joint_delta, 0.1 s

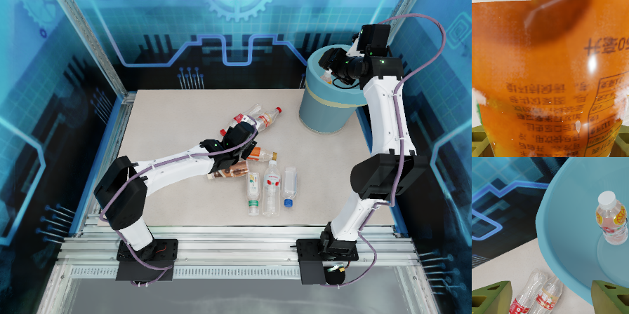R joints -4 107 120 -49 -10 27, 514 -307 355, 80 13 -58, -20 -86 -47, 54. L joints -51 100 73 -15 -28 -5, 357 -17 177, 77 -20 -61, -44 -86 -27, 54. Camera -116 0 852, 50 0 -86, 0 -100 -1

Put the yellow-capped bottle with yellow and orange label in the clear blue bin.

R544339378463466680501 L477530504758383230459
